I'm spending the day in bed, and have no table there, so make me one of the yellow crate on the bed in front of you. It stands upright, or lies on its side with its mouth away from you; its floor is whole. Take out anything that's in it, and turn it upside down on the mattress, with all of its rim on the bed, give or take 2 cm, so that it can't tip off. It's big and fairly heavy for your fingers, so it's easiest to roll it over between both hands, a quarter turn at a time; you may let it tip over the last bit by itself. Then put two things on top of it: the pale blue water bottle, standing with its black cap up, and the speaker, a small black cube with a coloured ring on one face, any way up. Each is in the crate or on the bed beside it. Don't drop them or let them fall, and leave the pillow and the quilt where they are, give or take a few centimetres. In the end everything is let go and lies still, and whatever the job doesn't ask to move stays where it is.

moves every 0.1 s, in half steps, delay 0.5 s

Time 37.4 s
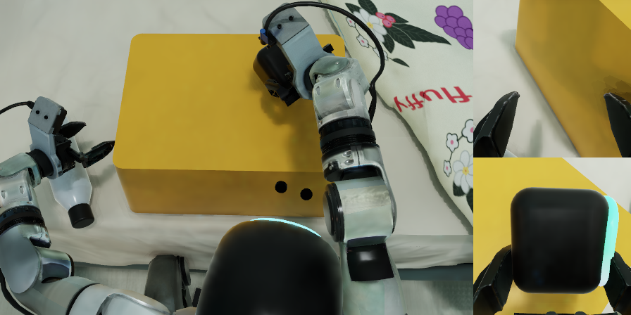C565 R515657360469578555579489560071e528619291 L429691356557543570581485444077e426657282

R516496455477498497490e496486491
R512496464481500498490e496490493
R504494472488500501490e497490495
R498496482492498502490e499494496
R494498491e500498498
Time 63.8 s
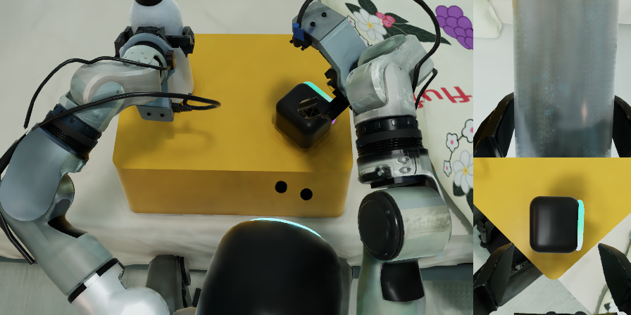C565 R524641343468588534574501568078e536608284 L468643373503554584400497506074e437623298

L496510501
L496510499
L496510499
L496508499
L496506501
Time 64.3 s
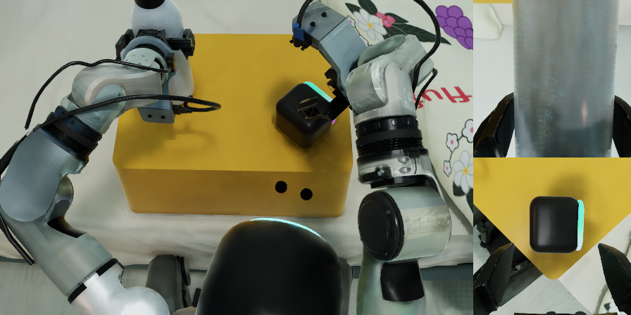C565 R524641343468588534574501568078e536608284 L468644373503554584400497505074e437623298

L494508501
L494508501
L494510499
L494510499496500501514
L496510499496500501506
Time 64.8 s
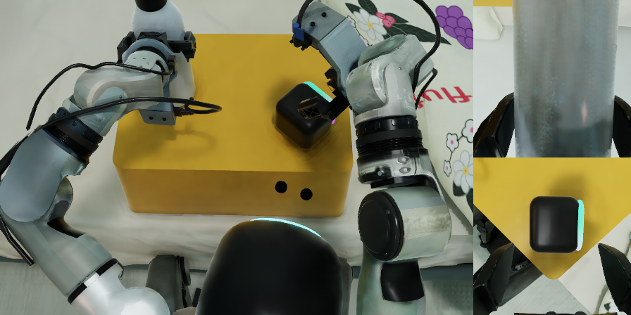C565 R524641343468588534574501568078e536608284 L468645373503554584400497506074e437623298

L496510499497500503505
L495516497495500503500
L495516497495500503500
L497516497495500503500
L497514497
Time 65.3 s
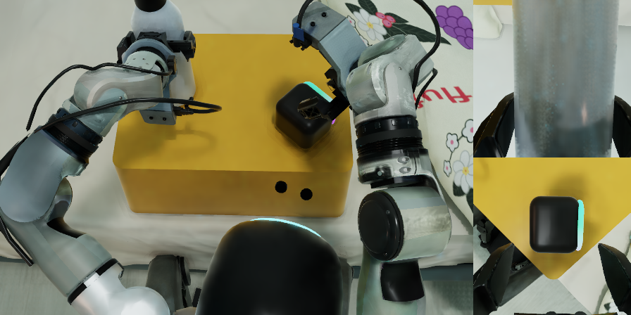C565 R524641343468588534574501568078e536608284 L468644374504552585400499505077e436624298

L498510499
L500506498
hold
hold
hold
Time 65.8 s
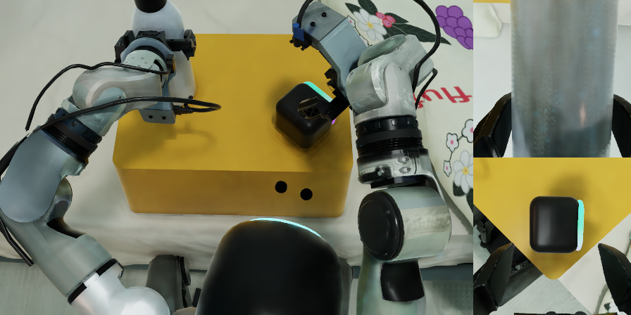C565 R524641343468588534574501568078e536608284 L468645374503553585400498505077e436624298

L499500496
L500500492
L501498485
L504496481
L504492474
L503488470
L504484466
